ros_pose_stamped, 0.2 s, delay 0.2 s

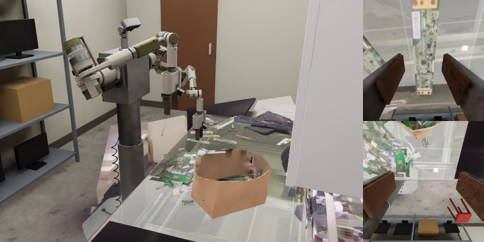R 422 -370 449, -2 -4 -100, 2 -100 3, 84. L 342 322 32, -1 0 -100, -8 -100 0, 50. Camera 950 -1676 906, -32 88 -34, 94 34 0
right_pose: {position: {x: 0.4219, y: -0.3700, z: 0.4487}, orientation: {x: 1.000, y: 0.011, z: -0.009, w: 0.017}}
right_gripper: {position: 0.0840}
left_pose: {position: {x: 0.3416, y: 0.3218, z: 0.0315}, orientation: {x: -0.999, y: 0.040, z: 0.003, w: 0.000}}
left_gripper: {position: 0.0502}

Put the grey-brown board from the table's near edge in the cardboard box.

right_pose: {position: {x: 0.4219, y: -0.3710, z: 0.4467}, orientation: {x: 1.000, y: 0.011, z: -0.009, w: 0.017}}
left_pose: {position: {x: 0.3813, y: 0.3315, z: 0.1335}, orientation: {x: -0.999, y: 0.040, z: 0.007, w: 0.000}}
left_gripper: {position: 0.0503}
